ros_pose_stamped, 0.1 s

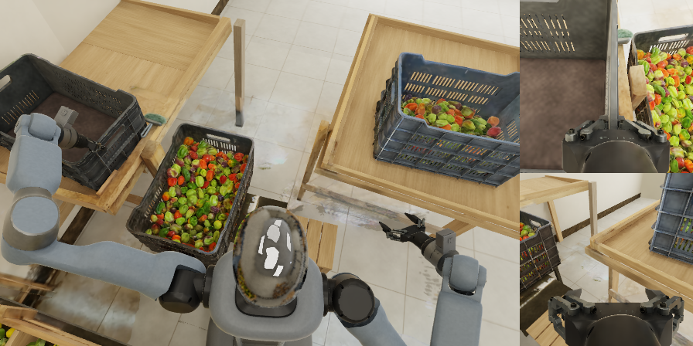R 305 -445 1014, 75 31 -58, 38 -92 -1, 103. L 488 641 1071, 42 -9 -90, -34 -94 -7, 11. Camera -115 17 1999, 50 2 -87, 6 -100 1
right_pose: {position: {x: 0.3051, y: -0.4445, z: 1.0137}, orientation: {x: -0.872, y: -0.172, z: -0.449, w: 0.092}}
right_gripper: {position: 0.1032}
left_pose: {position: {x: 0.4884, y: 0.6407, z: 1.0711}, orientation: {x: 0.960, y: -0.174, z: 0.221, w: 0.006}}
left_gripper: {position: 0.0110}

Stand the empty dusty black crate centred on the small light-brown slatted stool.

left_pose: {position: {x: 0.4877, y: 0.6369, z: 1.0701}, orientation: {x: 0.960, y: -0.173, z: 0.221, w: 0.010}}
left_gripper: {position: 0.0000}
